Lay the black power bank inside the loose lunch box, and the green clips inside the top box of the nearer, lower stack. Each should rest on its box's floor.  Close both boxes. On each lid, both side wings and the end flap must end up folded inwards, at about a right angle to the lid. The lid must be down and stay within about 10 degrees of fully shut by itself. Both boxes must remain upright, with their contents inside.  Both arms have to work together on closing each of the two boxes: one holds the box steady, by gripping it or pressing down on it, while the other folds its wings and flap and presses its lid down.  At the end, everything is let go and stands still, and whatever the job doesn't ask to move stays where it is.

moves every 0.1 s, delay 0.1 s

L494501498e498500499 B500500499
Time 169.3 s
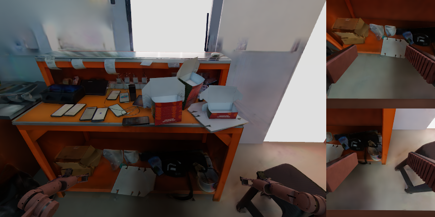C531 R613688381499568574600501501081e616632254 L389686384498565576600499503081e386632255 E500530

L480500496499498500500e492499497
L458503489498494501500e483497494
L438503483497492502500e475495489
L421501476497490503500e468492486
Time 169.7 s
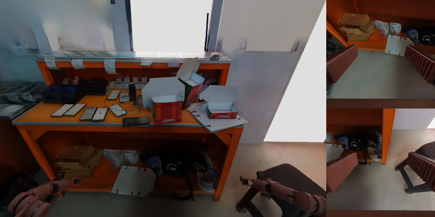C531 R613688381499567574600501501081e616632254 L376689380493568573600500509081e381630253 E500530

L408492472498488503500e462488482
L400481468498488504500e457483481
L396467468499488505500e454477481
L398451470501489505500e452471481
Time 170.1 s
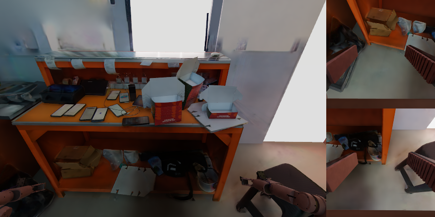C531 R613688381499567574600501501081e616632254 L334684366477570567596505528081e364624245 E500530

L405434477504491505500e451464482
L417420483505493506500e452458485
L435407493506496506500e455453489
L458400505508500506500e459449494
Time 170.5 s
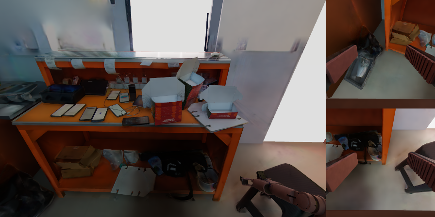C531 R613688381499567574600501501081e616632254 L295654357463564567591509541081e344608238 E500530

L483397516508504506500e463447499
L508400525507509505500e468445505
L533406533506513503500e473446511
L557416536505516503500e478448517
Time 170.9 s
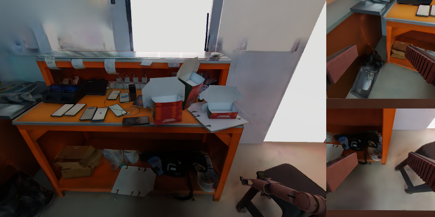C531 R613688381499567574600501501081e616632254 L290611365465554577593510535081e328585239 E500530

L577430535503519502500e484451520
L592447530500521500500e488455525
L601462522499522499500e493461527
L605476513497523499500e497467528
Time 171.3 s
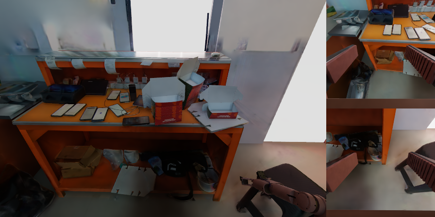C531 R613688381499567574600501501081e616632254 L325583378489551585599509508081e322565248 E500530

L603488504495522499500e499472529
L596496495495521498500e501477528
L587502488494519498500e503483525
L572506484494516499500e503487523
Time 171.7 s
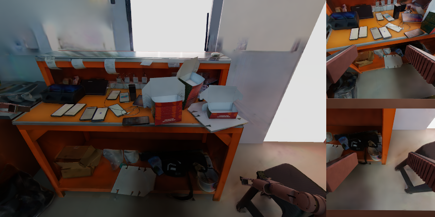C531 R613688381499567574600501501081e616632254 L368578379518557580597504476081e321553260 E500530

L559506484495514499500e503491519
L541505487496510499500e503494513
L524503492498505500500e502496507
L509501496e501499502
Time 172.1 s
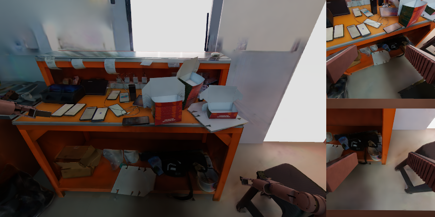C531 R613688381499567574600501501081e616632254 L389580374532561572592499460081e322550267 E500530

L502501498
hold
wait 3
R496478499499496499500
R491456498497492499500
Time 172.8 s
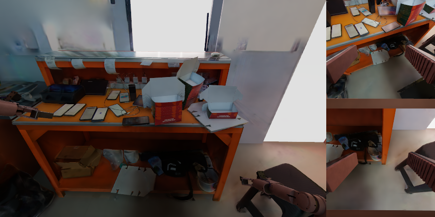C531 R613686380498568573600501502081e617632254 L391581373533562571591499459081e323549268 E500530

R492449500498491499500
R492449499498491498500
R492449498498491498500
R491449499498491498500
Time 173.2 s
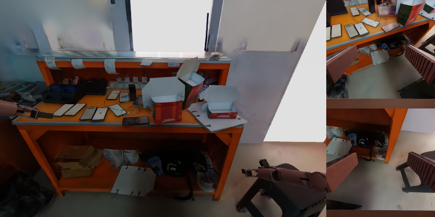C531 R608666378489572568599500516081e625630262 L391581373533562571591500459081e323549268 E500530

R491449500498491498500
R492448500499491498500
R491448500499492499500
R490449499498492499500
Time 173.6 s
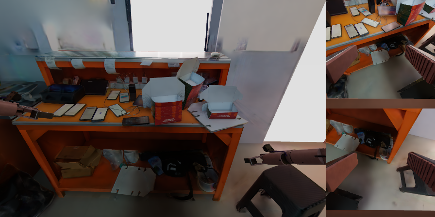C531 R604644377481575563596499530081e634623277 L391581373533562571591500459081e323549268 E500530

R489450498498491498500
R487451497498491498500
R485452495498491498500
R483451493498491499500
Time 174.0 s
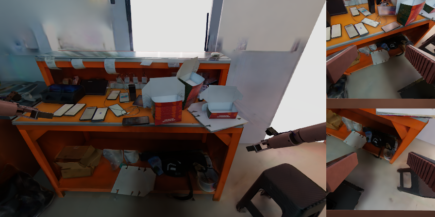C531 R599623375475578557591498542081e637611296 L391581373533562571591500459081e323549268 E500530

R481452492498492499500
R479454491498491498500
R478454490498491499500
R477455489498491499500
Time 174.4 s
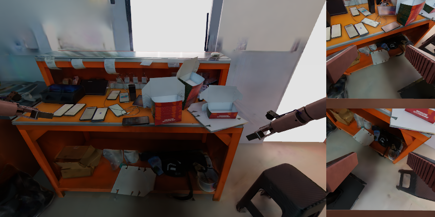C531 R590604371469581550584499555081e635594312 L391581373533562571591500459081e323549268 E500530

R476455489498491499500e494453523
R477455488498491499500e496451518
R479456488498491498500
R477456488498491499500
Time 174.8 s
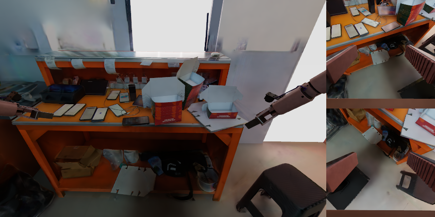C531 R580584365464584541575500566081e631575322 L391581373533562571591500459081e323549268 E500530

R486473494499495500500e496472505
R496493499e506490499
R502501500
hold
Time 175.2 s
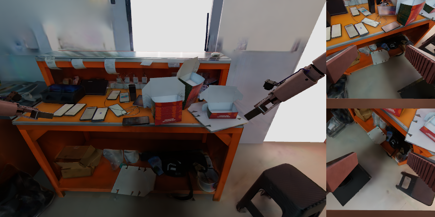C531 R575575363462584538571500571081e628564325 L391581373533562571591500459081e323549268 E500531

hold
hold
E500579
E500579
E500532
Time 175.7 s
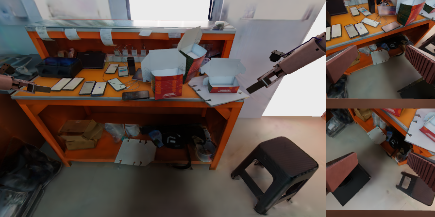C540 R573572362462584538571500571081e627561324 L390578371532562571591500459081e321546266 E500540

hold
hold
B505499500
B510498500
B514496500
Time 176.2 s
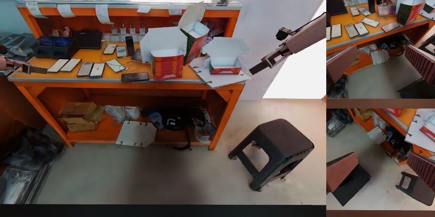C546 R573571361462584538571500571081e627559324 L390576371532562571591500459081e322544266 E500546

B517495500
B518495500
B518495500
B519495500
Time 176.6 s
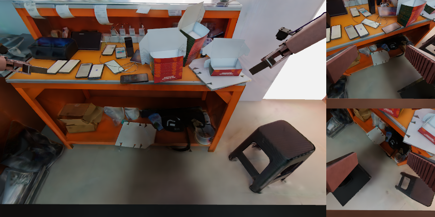C546 R575570362462584538571500571081e629558324 L391576371532562571591500459081e323544266 E500546

B519494500
B519494500
B519494500
B518494500
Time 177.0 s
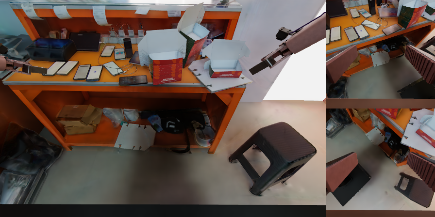C546 R576571364462584538571500571081e629559327 L392576374532562571591500459081e324544269 E500546

B518495500
B518495500
B518495500
B518495500
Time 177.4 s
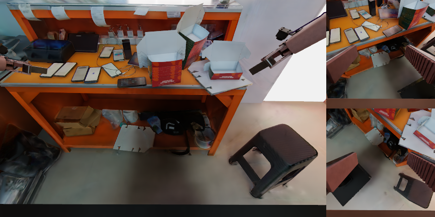C546 R578567368462584538571500571081e632555331 L395572377532562571591500459081e326541272 E500546

B518494500
B518494500
B519494500
B519494500
